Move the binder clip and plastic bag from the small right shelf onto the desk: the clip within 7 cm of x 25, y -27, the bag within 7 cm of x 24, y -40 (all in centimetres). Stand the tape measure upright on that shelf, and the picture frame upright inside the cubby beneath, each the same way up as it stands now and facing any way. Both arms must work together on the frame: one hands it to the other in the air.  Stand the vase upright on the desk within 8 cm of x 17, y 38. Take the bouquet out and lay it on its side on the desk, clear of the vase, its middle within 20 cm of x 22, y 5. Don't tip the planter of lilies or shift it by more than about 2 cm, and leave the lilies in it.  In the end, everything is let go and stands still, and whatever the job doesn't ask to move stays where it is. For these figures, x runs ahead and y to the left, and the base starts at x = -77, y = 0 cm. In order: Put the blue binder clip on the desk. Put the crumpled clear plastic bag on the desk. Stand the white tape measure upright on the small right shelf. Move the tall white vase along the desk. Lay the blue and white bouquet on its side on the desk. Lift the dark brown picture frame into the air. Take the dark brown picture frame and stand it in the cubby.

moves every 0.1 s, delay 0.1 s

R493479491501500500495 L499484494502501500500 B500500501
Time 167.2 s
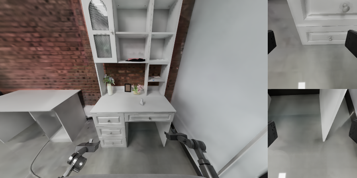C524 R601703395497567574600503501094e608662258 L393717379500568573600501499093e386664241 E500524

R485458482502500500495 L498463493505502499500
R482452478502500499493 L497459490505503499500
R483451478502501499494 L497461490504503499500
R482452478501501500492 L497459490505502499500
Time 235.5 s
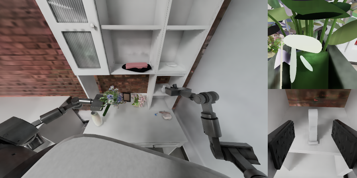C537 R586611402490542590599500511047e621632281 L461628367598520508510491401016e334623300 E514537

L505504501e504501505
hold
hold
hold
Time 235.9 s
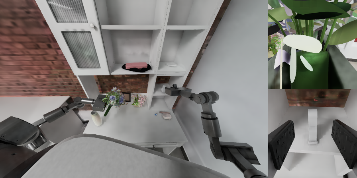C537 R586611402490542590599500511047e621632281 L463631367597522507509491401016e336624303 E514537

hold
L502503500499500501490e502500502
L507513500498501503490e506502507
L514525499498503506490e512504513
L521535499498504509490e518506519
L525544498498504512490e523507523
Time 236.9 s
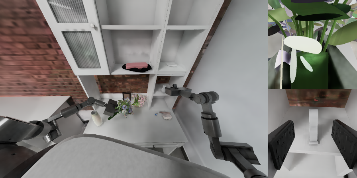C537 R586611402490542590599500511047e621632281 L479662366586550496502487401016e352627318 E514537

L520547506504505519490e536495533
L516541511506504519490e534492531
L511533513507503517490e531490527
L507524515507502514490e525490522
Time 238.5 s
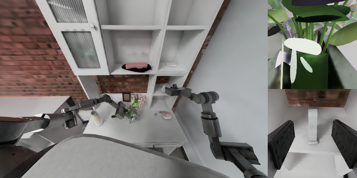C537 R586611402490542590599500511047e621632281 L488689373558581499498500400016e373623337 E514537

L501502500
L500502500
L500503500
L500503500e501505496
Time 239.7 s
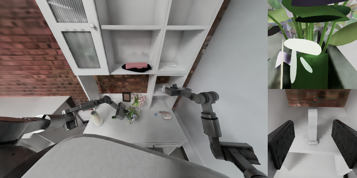C537 R586611402490542590599500511047e621632281 L488692373558581499498500400016e374625336 E514537

L500502500
L500500500
L500500500
hold
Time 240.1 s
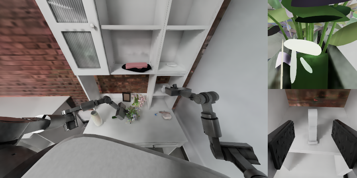C537 R586611402490542590599500511047e621632281 L488693373559581499498500400016e374625335 E514537

hold
L500500500500500500536
L500500500500500500536
L500500500500500500521
hold
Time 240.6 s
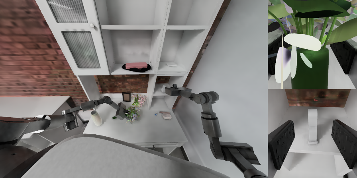C537 R586611402490542590599500511047e621632281 L488693373558581499498500400051e374625335 E514537

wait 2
L489484500
L477468500
L471464503
L470465506
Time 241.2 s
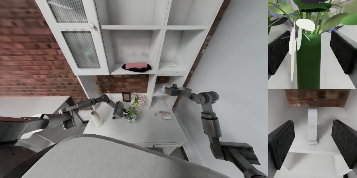C537 R586611402490542590599500511047e621632281 L482686373558581499498500400052e368621336 E514537

L469467509
L469468512
L468469513
L468470514
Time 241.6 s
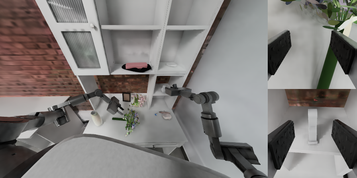C537 R586611402490542590599500511047e621632281 L469672377558581499498499400052e358613336 E514537

L482483508
L495495502
hold
hold
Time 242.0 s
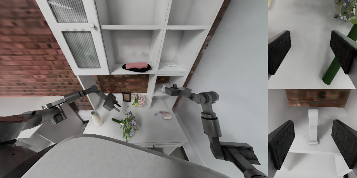C537 R586611402490542590599500511047e621632281 L463665380558581499499500400052e353608336 E514537

hold
L500500505e502500501
L500500521503499500500e506500504
L499500540506497500500e511500507
L497498557507496500500e517500510
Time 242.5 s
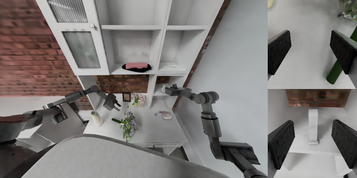C537 R586611402490542590599500511047e621632281 L462666385558582502499502400052e355608337 E514537

L495498568508495500500e522499513
L493497574509495500500e526497515
L490498574509495501500e529496516
L490498570507495501500e532494517
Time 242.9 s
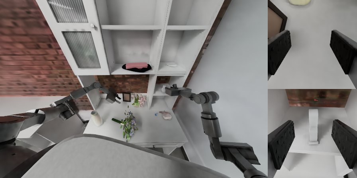C537 R586611402490542590599500511047e621632281 L459666415556581516506515401052e364608343 E514537

L489501563506495502500e533492517
L491503553505496502500e533490516
L493506543503498502500e533489515
L496508532e531488514
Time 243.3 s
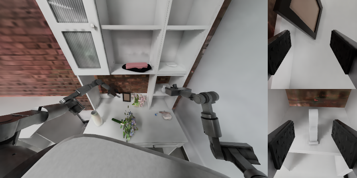C537 R586611402490542590599500511047e621632281 L453669440552581525511524403052e377605349 E514537

L500508522501500501500e527489511
L501508514500501502500e522490508
L502506507e517492506
L503502504e509496503
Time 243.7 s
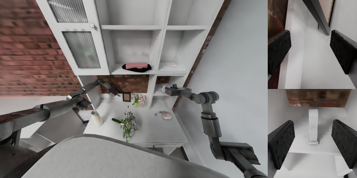C537 R586611402490542590599500511047e621632281 L452673448551582526509524403052e388601354 E514537

L501501501e503498501
hold
hold
hold
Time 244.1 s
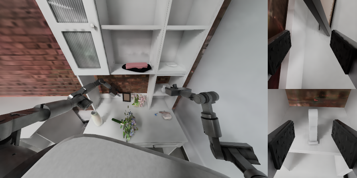C537 R586611402490542590599500511047e621632281 L453673449551582526509524403052e390600354 E514537

hold
L506500500
L512499499
L514500498
L513500498
L512499498
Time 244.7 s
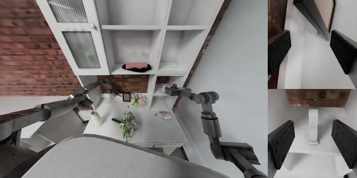C537 R586611402490542590599500511047e621632281 L457673448551582526509524403052e392600355 E514537

L512499499
L513500499500500500495
L513500498500500500495
L512500498500500500495
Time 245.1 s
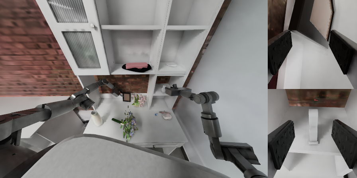C537 R586611402490542590599500511047e621632281 L462673448551582526509524403048e394600355 E514537

L511500499
L510499499500500500489
L507499499500500500490
L503500497500500500487
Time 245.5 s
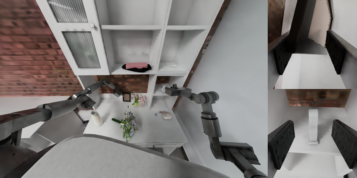C537 R586611402490542590599500511047e621632281 L466673447551582526510524403038e396601355 E514537

L501500495500500500490
L500500491500500500491
L499500488500500500494
L499501488500501500493
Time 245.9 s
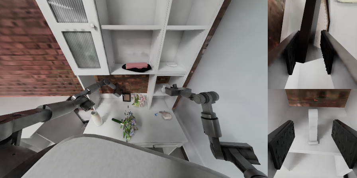C537 R586611402490542590599500511047e621632281 L468672445551582526510525404024e394603354 E514537

L498502488500501500494
L499501488500500500494
L499501487500500501495
L499501487500500501494
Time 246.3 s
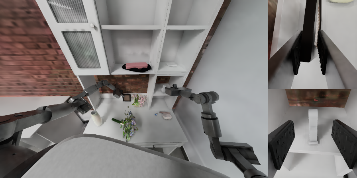C537 R586611402490542590599500511047e621632281 L468672440551582526509525404016e389607351 E514537

L498501488500500500495
L498501488
L499501487
L499501492499500500488
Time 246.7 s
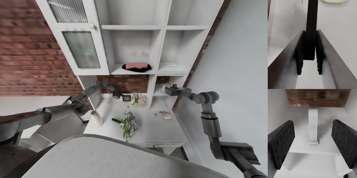C537 R586611402490542590599500511047e621632281 L467672435551582526509525404011e385610349 E514537

L499501498499500500489
L500500500500500500492
L500500500500500500492
L499501500500500501492
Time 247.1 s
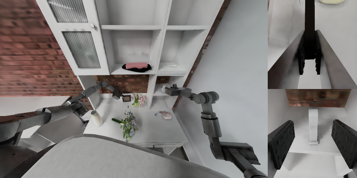C537 R586611402490542590599500511047e621632281 L468672434552582526509525404009e383610348 E514537

L491486491
L483471482
L475466476
L472466471
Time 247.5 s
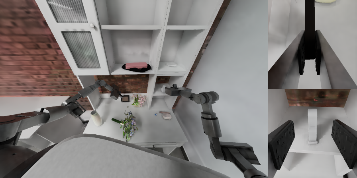C537 R586611402490542590599500511047e621632281 L462665428550583526509524403009e377610346 E514537

L483480484
L494495496
hold
hold
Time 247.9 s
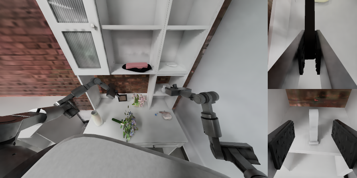C537 R586611402490542590599500511047e621632281 L456658422550583526509525404009e367609344 E514537

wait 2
L501498496500500498492e498504496
L502493484499501494492e492513488
L501487469499502491492e486522478
L496481457499502490492e480529468
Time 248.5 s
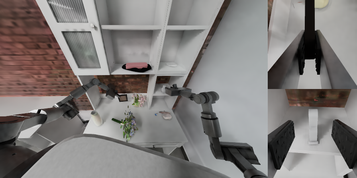C537 R586611402490542590599500511047e621632281 L458655418556579525509524403009e365612340 E514537

L490477449500502489492e477532460
L483475445501502490492e475531455
L479477444502501493492e476526454
L480481449503501496492e479519459
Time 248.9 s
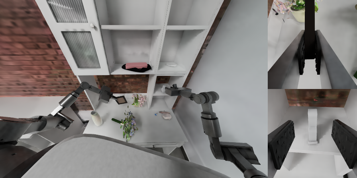C537 R586611402490542590599500511047e621632281 L453645396567570524510523403009e356624324 E514537

L482485458503502497492e483513466
L488492474e489507479
L496498490e496502491
L499500498
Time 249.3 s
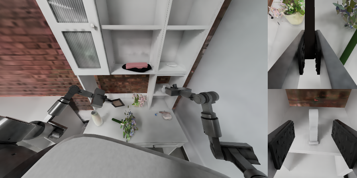C537 R586611402490542590599500511047e621632281 L447640381570567525509526404009e350630312 E514537

hold
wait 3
L505498497501501499492e506504500
L518493489501506497492e525515503
L533488479500513495492e549526508
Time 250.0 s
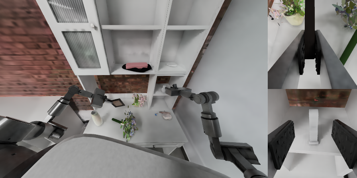C537 R586611402490542590599500511047e621632281 L448639380571566524508526404009e354632312 E514537

L545482469500518492492e569530511
L550476461501521490492e580528509
L552471456503523489492e588521508
L547471456503522489492e583512506
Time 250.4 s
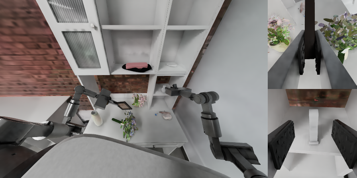C537 R586611402490542590599500511047e621632281 L467632366582557503484528405009e380643316 E514537

L536475463503518490492e568505503
L521483476502511493492e543501501
L508493491501504498492e516499501
L502498499
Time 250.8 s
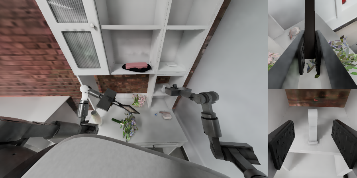C537 R586611402490542590599500511047e621632281 L479623353587547486468534412009e405646317 E514537

hold
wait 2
R476500494499494498500e494498504
R416500472496478491500e480495511
R354502437495459483500e464491518
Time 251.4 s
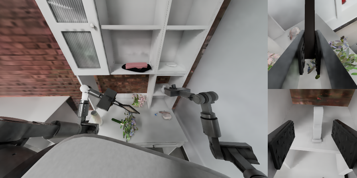C537 R577612399484544588598497519047e619632282 L479623353587547486468535412009e405645317 E514537

R402500454498472489500e476494512
R400502434499468486500e472492513
R372508392500451477500e460487517
R416504425501467486500e472491511
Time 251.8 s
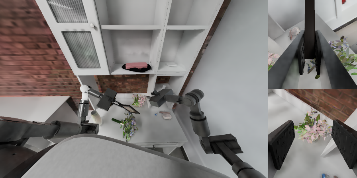C537 R526614370452556568569477568047e607629288 L479623353587547486468535412009e405645317 E514537

R447506437502474488500e478492507
R455508438502475487500e480493507
R476503466501487494500e488496504
R497500495
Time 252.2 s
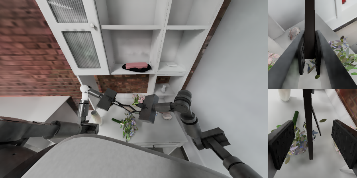C537 R502616343440565548533466588047e596626292 L479623353587547486468535412009e405645317 E514537

hold
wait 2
R497502502
R495505504
R495506504
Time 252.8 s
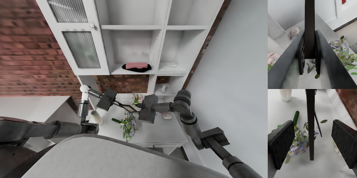C537 R502617343440565548532465588047e596626292 L479623353587547486468535412009e405645317 E514537

R496505504e489508492
R496505504e487509492
R495505502
R496504502
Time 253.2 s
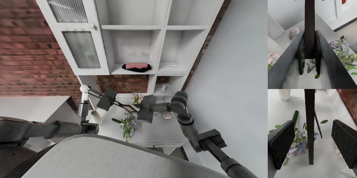C537 R500619345441565548532465588047e593628290 L479623353587547486468535412009e405645317 E514537

R498502502
R498502501500500500489
R497502502500500500489e493504496
R497502502e493504495
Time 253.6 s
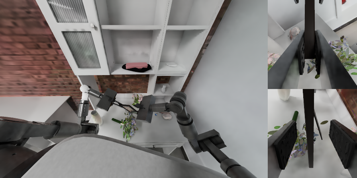C537 R499620346440565548532465588039e592629289 L479623353587547486468535412009e405645317 E514537

R497502502
R498502502
R498502501
R498502501
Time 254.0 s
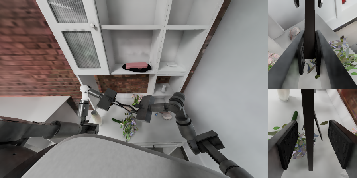C537 R498621347440565548532465588037e590630288 L479623353587547486468535412009e405645317 E514537

R498502501500500500491
R498501501500500500491
R498501502
R498502502
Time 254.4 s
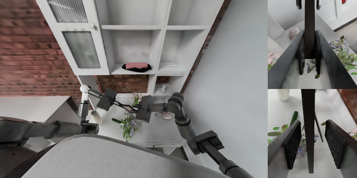C537 R497622347440565548532465588030e590630288 L479623353587547486468535412009e405645317 E514537

R498502501
R498502501
R498502502
R498501502
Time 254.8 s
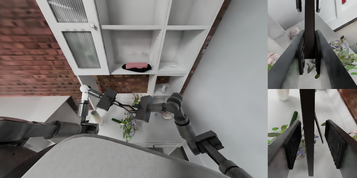C537 R497623348440565548532465588029e590630287 L479623353587547486468535412009e405645317 E514537

R499500501500500500471
R500500500500500500471
R500500500500500500490
R500500500500500500492
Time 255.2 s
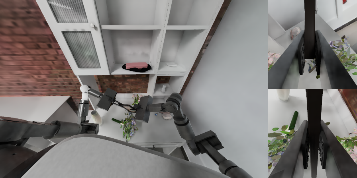C537 R496624348440565547532465588009e589630287 L479623354587547487468535412009e405645317 E514537

R500500500500500500492
R500499500500500500492
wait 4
L500499500500501500525
L500499500500500500525
L500500500500500500513
hold
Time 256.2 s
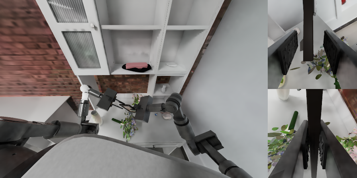C537 R496624348441565548532465588009e589630287 L479622353587547486467535412033e405645318 E514537

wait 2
L485489503500500500507
L470479505500500500507
L465475506500500500509
L465475506500500500507
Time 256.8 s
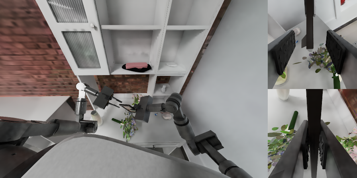C537 R496624348441565548532465588009e589630287 L472617354587547486467535412042e401642321 E514537

L480485504
L496496501
hold
hold
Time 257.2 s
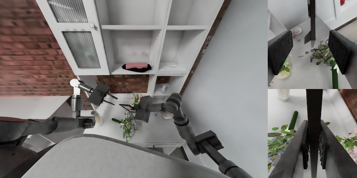C537 R496624348441565548532465588009e589631287 L465612356587546486467536412046e396639325 E514537

R501499503500501502492e501503496
R505499510498501508492e502511489
R513499519495502516492e504521478
R527500531493506522492e506528469
R545506541493510526492e508532460
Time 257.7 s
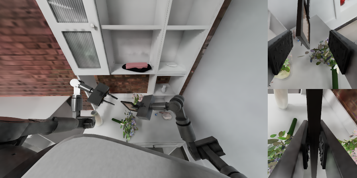C537 R500623354432556547540475588009e590637280 L465612356587546486467535412046e396639325 E514537

R569516548495516529492e510534452
R595530550495522528492e511534445
R616546544495526525492e510530444
R630559532496529521492e510525443
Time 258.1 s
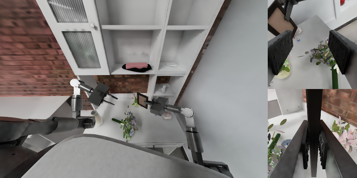C537 R532631375428530563566501575009e594650261 L465612356587546486467535412046e396639325 E514537

R634568516496530515492e509520446
R622567500495527510492e508514453
R596555490496521507492e507509464
R558534490497513503492e504505478
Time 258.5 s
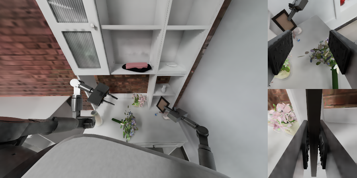C537 R586658380454522586588520542009e598658240 L465612356587546486467535412046e396639325 E514537

R522513495499505501492e501501491
R503502499
hold
hold
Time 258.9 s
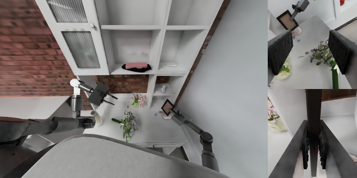C537 R595664378460522589591523535009e599659236 L465612356587546486467535412046e396639325 E514537

hold
R501500504e499499503
R503503516501502500492e497497511
R505505530502504500492e494494522
R504507542502506499492e491490531
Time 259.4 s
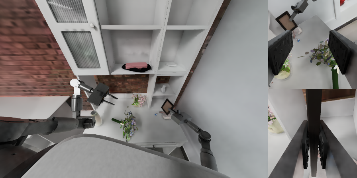C537 R596665383462522590592522534009e598658240 L465612356587546486467535412046e396639325 E514537

R501509549502506498492e489486538
R495511552501505498492e488483541
R488513552500505498492e487480542
R481513548500504497492e486479540
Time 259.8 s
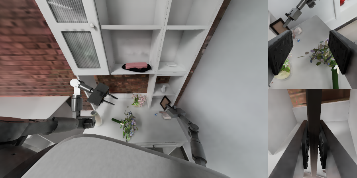C537 R596671403470521593595518526009e593653255 L465612356587546486467535412046e396639325 E514537

R477512541499502496492e487479536
R476509533498501496492e490480530
R478506524498501497492e492484522
R487503513e495491512
